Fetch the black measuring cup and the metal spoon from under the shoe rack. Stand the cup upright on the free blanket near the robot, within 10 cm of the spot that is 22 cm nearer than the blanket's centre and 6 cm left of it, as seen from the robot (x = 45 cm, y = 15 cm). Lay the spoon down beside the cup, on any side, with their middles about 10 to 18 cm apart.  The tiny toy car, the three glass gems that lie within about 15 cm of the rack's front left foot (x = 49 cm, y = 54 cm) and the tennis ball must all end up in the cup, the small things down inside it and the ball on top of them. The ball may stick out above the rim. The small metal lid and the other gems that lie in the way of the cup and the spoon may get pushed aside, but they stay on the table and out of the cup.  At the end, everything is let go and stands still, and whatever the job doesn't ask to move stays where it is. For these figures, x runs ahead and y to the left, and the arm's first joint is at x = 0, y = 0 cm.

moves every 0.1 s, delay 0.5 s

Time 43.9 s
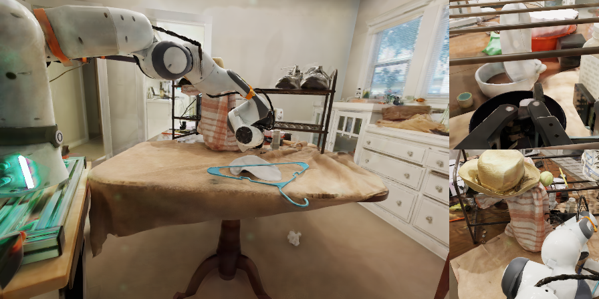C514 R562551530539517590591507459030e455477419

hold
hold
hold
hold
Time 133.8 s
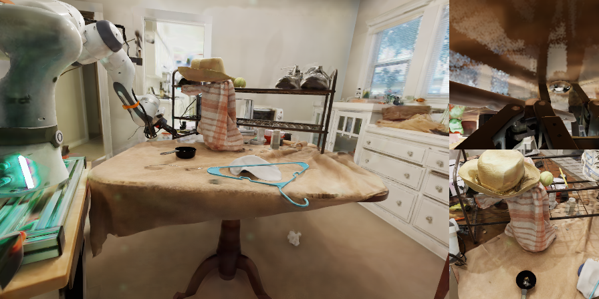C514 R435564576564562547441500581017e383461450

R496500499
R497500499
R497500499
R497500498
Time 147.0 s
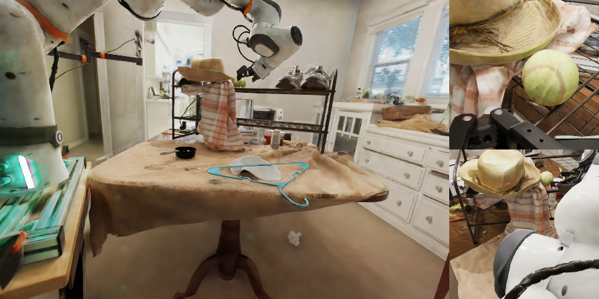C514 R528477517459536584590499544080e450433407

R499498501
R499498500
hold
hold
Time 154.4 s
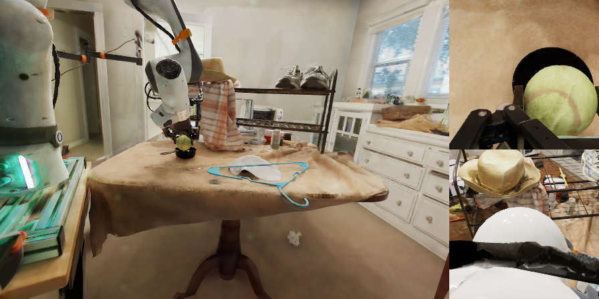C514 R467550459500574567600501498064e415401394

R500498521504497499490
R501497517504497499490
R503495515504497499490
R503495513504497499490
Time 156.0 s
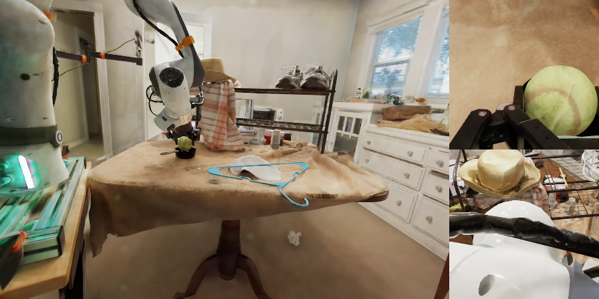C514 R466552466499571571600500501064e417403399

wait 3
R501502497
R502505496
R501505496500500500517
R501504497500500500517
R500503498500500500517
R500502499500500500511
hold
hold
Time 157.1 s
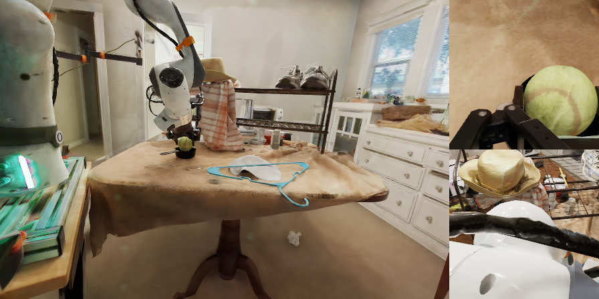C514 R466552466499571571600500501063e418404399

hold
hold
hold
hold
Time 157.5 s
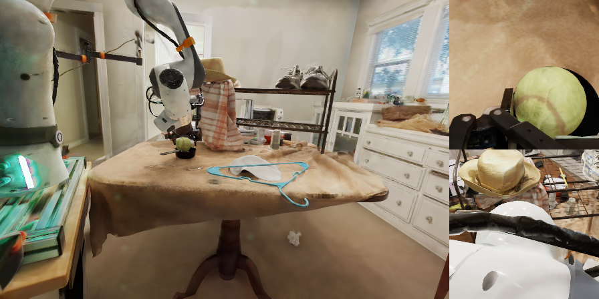C514 R466552466499571571600500501080e418404399

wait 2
R500490494
R500481488
R499465479
R498450470
R495440466
R493435464
R490443469
R489452474
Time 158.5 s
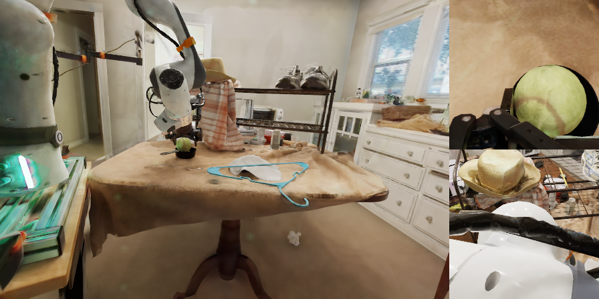C514 R468552464499571571600499501080e417402396

R488468482
R489481488
R491491491
R493496493
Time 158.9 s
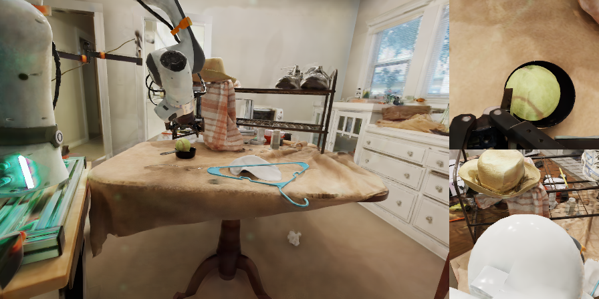C514 R470538456499570571600500502080e410397385

R495497494
R497496496
R498495498
R498496500
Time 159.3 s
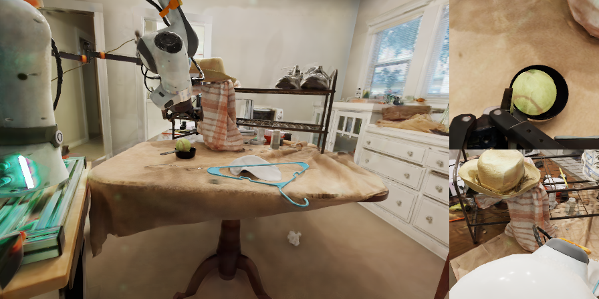C514 R468531453500569572600499501080e403394376

R498498501
R498500501
R499501501
R500502501
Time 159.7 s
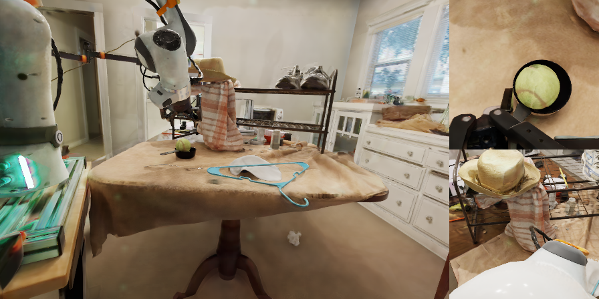C514 R467530451499571571600500501080e402394374

R501502501
R501502500
R502502500
R502502500
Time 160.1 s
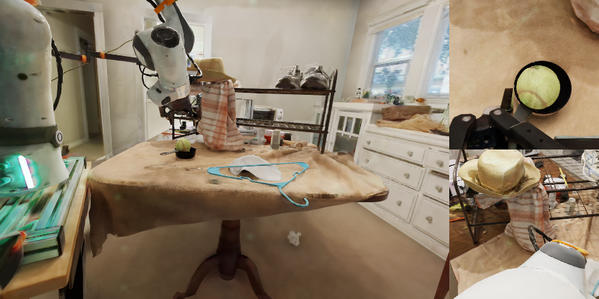C514 R467529451499571571600500501080e401394373

R501502500
hold
hold
hold
hold
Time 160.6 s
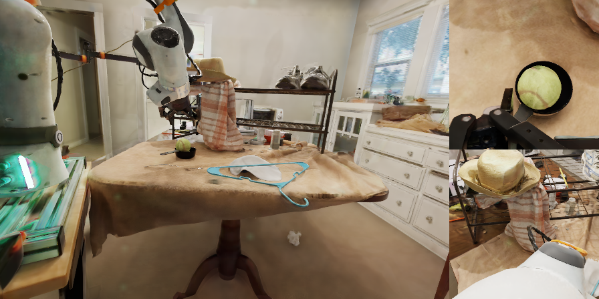C514 R466529451499571571600500501080e401394373

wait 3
R502500501
R502499501
R502499502
R502499502
R502499501
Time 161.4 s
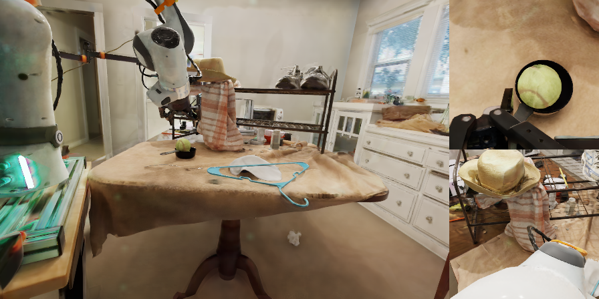C514 R466530451499571571600500501080e401394373

done
